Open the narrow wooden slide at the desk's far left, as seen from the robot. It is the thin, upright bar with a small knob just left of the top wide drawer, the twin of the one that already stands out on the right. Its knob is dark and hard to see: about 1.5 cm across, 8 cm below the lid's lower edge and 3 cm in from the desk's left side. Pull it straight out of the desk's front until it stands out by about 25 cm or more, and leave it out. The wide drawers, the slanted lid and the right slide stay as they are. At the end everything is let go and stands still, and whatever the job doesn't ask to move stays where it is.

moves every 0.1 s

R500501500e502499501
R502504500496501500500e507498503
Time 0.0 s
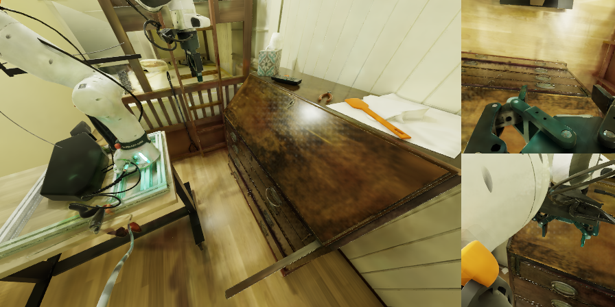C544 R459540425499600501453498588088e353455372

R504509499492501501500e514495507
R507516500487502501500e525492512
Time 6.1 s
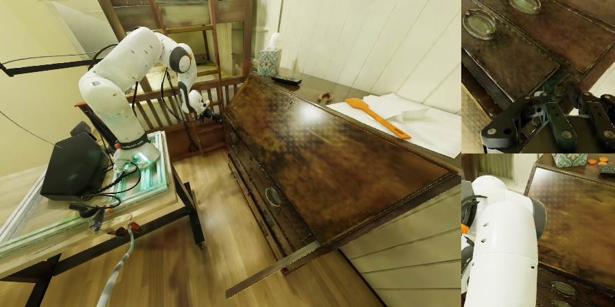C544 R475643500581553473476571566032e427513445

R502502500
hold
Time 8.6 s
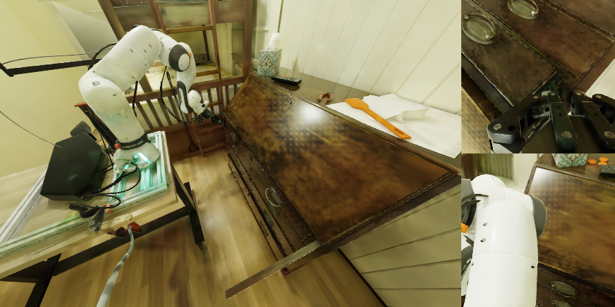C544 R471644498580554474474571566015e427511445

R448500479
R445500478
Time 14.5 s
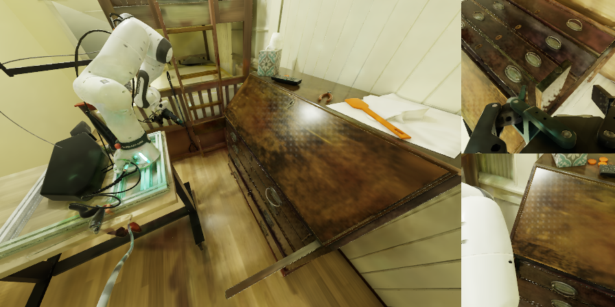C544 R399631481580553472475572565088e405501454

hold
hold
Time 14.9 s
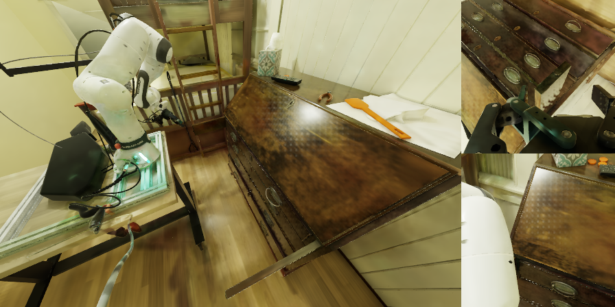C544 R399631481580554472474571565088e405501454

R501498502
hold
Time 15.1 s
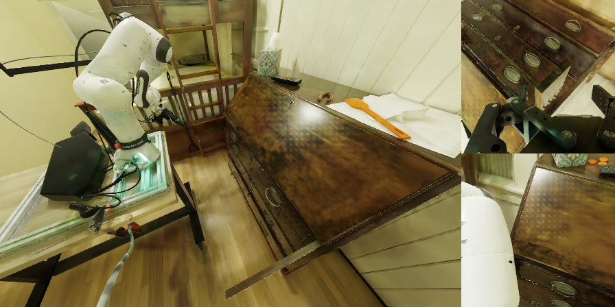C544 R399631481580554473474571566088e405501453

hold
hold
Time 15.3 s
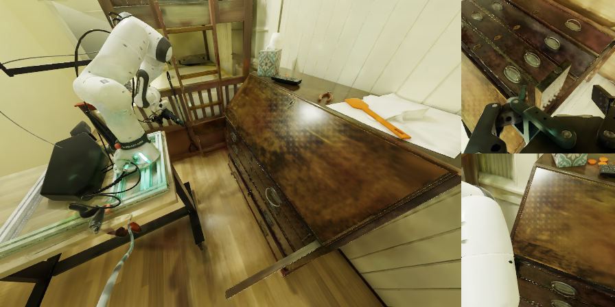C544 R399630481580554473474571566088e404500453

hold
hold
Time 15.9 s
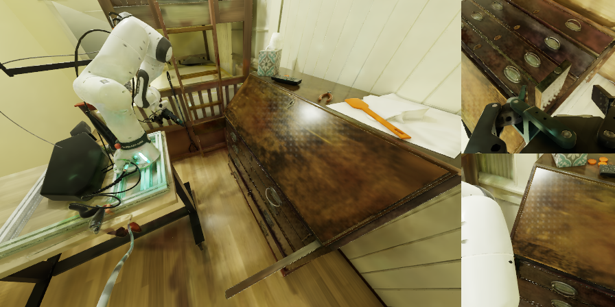C544 R399630481580554473474571566088e404500453

hold
hold
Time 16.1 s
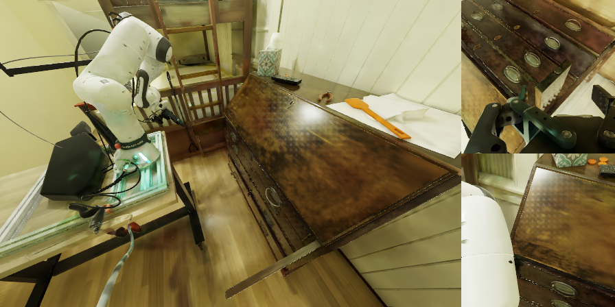C544 R399630481580554473474571566088e404500453

hold
hold
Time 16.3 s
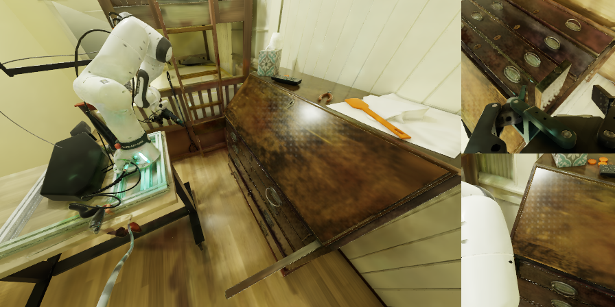C544 R399630481580554473474571566088e404500453

done
